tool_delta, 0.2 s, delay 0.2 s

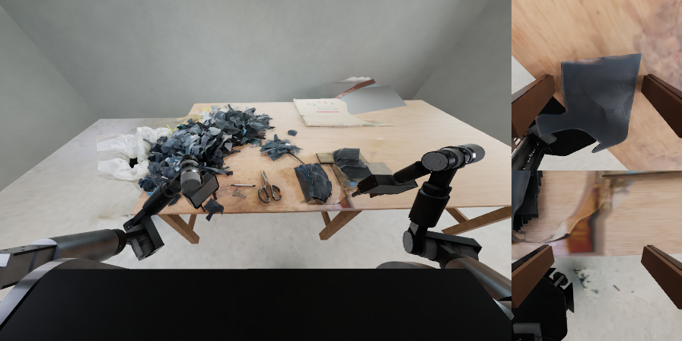R 479 554 344, -1 97 24, 100 2 -1, 74. L -234 643 352, 0 100 0, 57 0 82, 73. Base. Camera 656, 0 75 66, 100 0 0

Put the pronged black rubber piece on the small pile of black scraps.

R500500500 L499500500500500501460 B500500500
